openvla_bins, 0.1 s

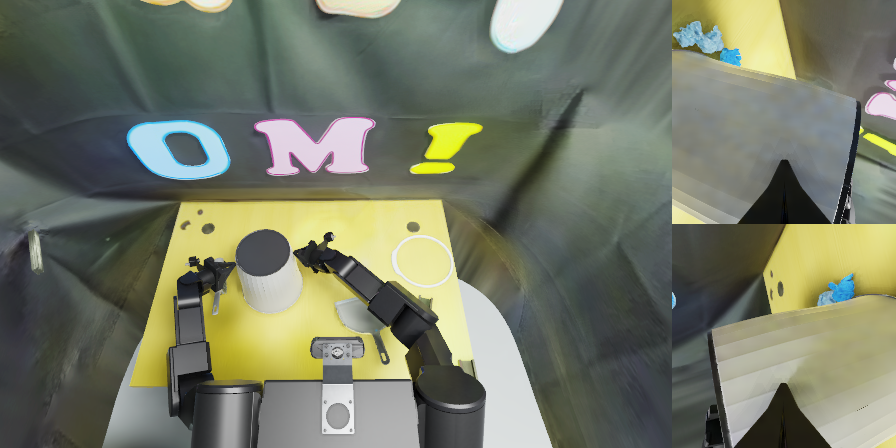R -136 97 1304, -77 -13 63, 39 68 62, 0. L -347 136 1278, 62 -34 71, 19 -81 -56, 0. Camera 1347, -2 -56 -83

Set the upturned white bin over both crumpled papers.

127 122 122 129 129 128 0 129 121 121 128 127 129 0
